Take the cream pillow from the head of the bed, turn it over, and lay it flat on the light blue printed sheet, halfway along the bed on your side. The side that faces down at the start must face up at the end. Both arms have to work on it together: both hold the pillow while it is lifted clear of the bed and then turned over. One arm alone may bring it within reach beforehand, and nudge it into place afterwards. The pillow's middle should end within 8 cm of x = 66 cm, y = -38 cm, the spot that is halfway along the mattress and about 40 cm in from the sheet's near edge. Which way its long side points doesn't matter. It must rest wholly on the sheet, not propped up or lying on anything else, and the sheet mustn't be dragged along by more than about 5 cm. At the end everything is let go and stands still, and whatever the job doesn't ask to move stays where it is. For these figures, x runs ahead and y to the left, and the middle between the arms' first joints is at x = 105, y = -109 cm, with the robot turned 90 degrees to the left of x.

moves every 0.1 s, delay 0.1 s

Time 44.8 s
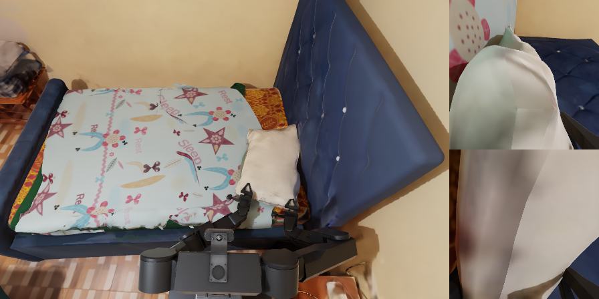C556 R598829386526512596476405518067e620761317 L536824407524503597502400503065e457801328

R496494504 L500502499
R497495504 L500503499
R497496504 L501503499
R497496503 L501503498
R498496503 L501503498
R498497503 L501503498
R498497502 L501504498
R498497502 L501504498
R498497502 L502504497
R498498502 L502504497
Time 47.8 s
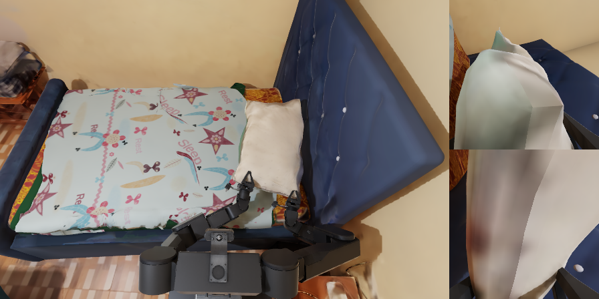C556 R595803392522480596491402482054e622757317 L532783408520473594517406469065e448796337

R489500512503496505460 L502488494502499506490
R491501510502497504460 L504493495501500505490
R490505510500497504490 L503496497499500506490
R488505510500497505490 L503496498499500506490
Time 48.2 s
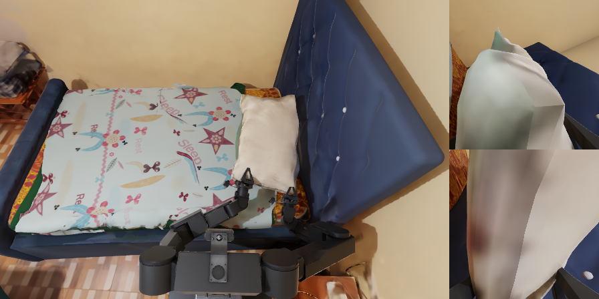C556 R591803397519479596501402478053e620759320 L529776409518471594528410467065e446793340

R489503510500497504490 L503497497500500505490
R491503508500497503490 L504499497499500504490
R491503507500497502490 L505501497499500504490
R492504507500498502490 L504502497499500504490
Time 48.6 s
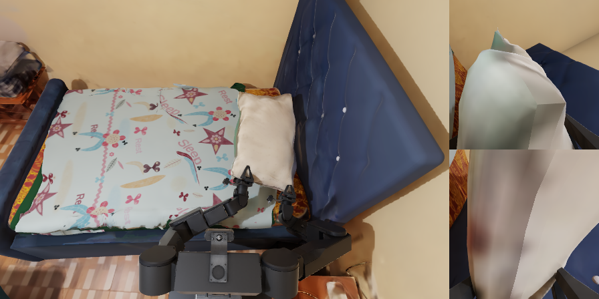C556 R588803400518479596508403478053e618761322 L528772410517471594534412467065e445792342

R491504507500498502490 L504502497499500504490
R491504506499497502490 L504503497498501503490
R494503504 L505505496498501502490
R495503501 L506507495498502501490e500499502
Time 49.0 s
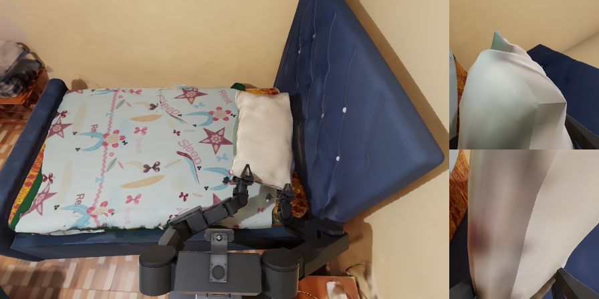C556 R586803402517480596512403478053e616762323 L527770410516471594538414467065e445790343

R496503500e499504498 L506508495498502501490e500499501
R497504500 L506509496498502501490
R497504499 L507509495497502501490
R497506498 L508511495497502501490
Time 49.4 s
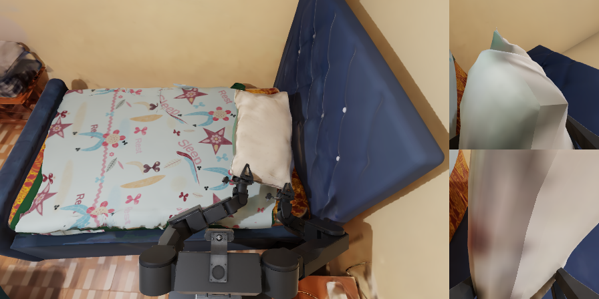C556 R586803403516479596512403477052e616762323 L527769411515470594538414467065e445789344

R497506498 L508510495497503501490
R497505498 L507511495497502501490
R497505498 L507510495497502501490
R497505498 L508510495497502501490
R498505498 L508510495497503501490
R498504498 L508510495498503501490
R498504499 L507510495497502501490
R487505509499497505490 L503501500497499506490
R476507519499494511490 L498492505497497511490
R472504523501494512490 L497487507498497511490
R472498525502494510490 L496486509498497510490
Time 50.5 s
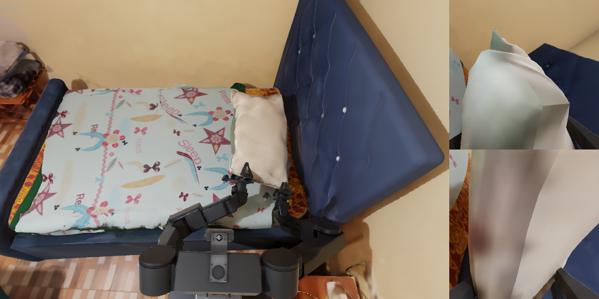C556 R580807406514484598524405481052e613765326 L525767413514474595549418470065e444787347

R473496527501494510490 L496487510498497511490
R473497527501495510490 L496488511497497511490
R471496527501495510490 L495488512497497511490
R471496528500495510490 L496489512497497511490
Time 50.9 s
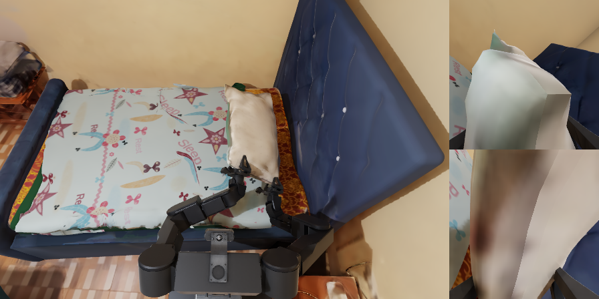C556 R569809415509486599541410484051e605769332 L520760419510477597564427476065e443780353

R472495528500495510490 L497490513497497511490
R484494520501497506490 L502496506497499506490
R485494520501498505490 L502499508497499506490
R482499523499497507490 L501500512495499509490
